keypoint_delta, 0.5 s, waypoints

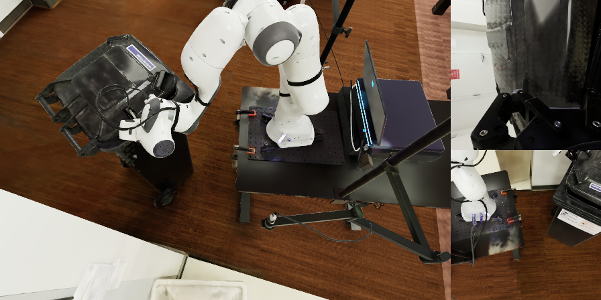R -375 823 567, -57 44 69, 38 89 -25, 66. Camera 1058, 1 90 44, 100 -1 0

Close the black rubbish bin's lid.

R517495495496492501500504499
